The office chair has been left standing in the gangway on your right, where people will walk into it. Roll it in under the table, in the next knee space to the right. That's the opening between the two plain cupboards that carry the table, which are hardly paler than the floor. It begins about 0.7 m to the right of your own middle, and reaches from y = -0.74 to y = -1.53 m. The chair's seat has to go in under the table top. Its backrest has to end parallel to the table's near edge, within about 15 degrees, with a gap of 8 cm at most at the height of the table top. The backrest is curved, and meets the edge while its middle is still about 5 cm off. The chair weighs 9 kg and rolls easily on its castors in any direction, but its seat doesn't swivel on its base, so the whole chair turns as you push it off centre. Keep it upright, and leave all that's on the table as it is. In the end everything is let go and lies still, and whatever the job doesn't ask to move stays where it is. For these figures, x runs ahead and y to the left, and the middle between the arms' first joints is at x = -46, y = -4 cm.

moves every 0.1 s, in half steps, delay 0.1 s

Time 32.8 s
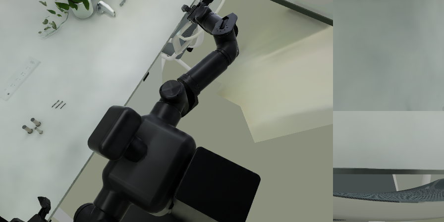C567 R531790529487573568577550461078e555704410 L352792272442561555568498573108e465771212

R504510492
R507506496
R505504497
R503502498
R507480488
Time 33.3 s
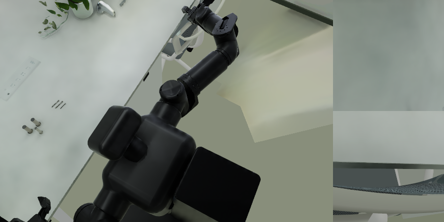C567 R532792528488574566577549460080e556703409 L352792272442561555568498573108e465771212

R509456477
R512432468
R511420462
R514414460
R512414461
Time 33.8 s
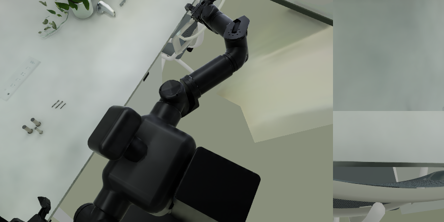C567 R535779520488575566577549459080e563698401 L352792272442561555568498573108e465771212

R509426467
R508436473
R502464484
R498486497
R494498499
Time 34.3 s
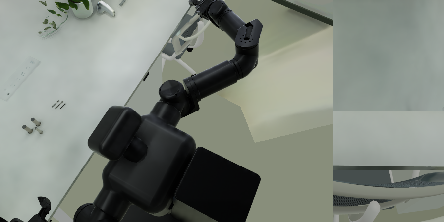C567 R539765514488574566577549459080e569693392 L352792272442561555568498573108e465771212

R494498499
R494498499
R496498501
hold
hold
hold
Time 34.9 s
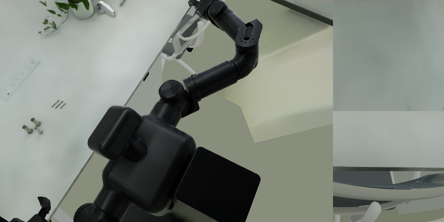C567 R538765513488574566577549459080e569693392 L352792272442561555568498573108e465771212

hold
hold
hold
hold
hold
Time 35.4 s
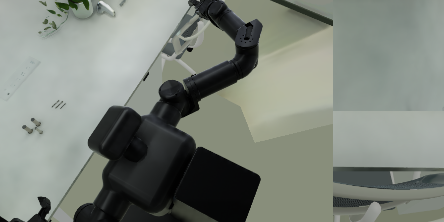C567 R538765513488574566577549460080e569693392 L352792272442561555568498573108e465771212

hold
hold
hold
hold
hold
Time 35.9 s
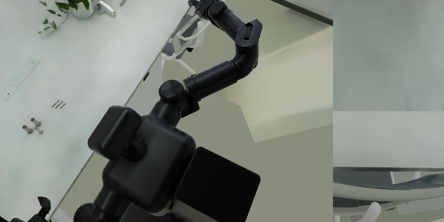C567 R538765513488574566577549460080e569693392 L352792272442561555568498573108e465771212

done
